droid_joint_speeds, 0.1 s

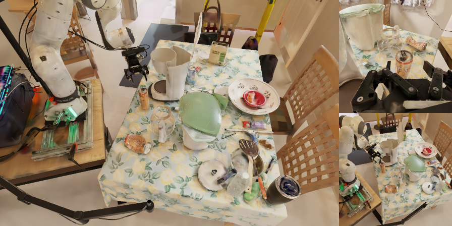R joints 17 33 24 -129 -60 92 -11, 385 81 174, 12 -91 -41, -99 -14 0, 79. Camera 343 -814 932, 16 62 -77, 97 -24 1

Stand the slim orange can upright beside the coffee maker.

[0.01, -0.01, -0.01, 0.00, 0.00, 0.00, 0.00, 0.12]
